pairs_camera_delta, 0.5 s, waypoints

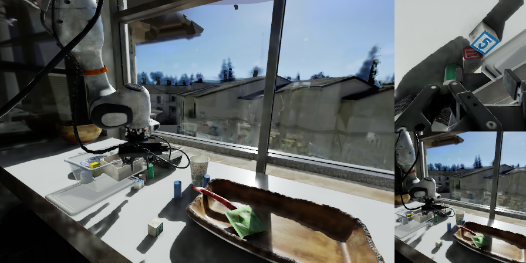R -238 152 715, -13 84 52, -96 2 -27, 56. Camera 389, 2 -98 -22

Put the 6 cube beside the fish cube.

position x=+5 y=+6 z=+5 rotation rx=+0.0 ry=+1.8 rz=-0.6 grip=-1
